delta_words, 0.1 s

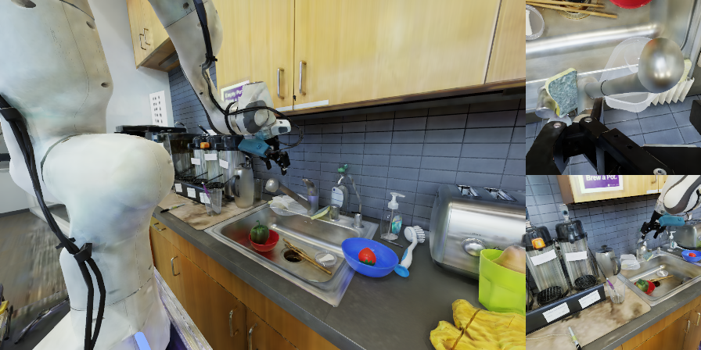R 55 133 744, 23 88 41, -68 -16 72, 80. Camera 367, 0 19 98, 100 2 0

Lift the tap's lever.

R right 7 down 6 near 1 tipright 1 close 40
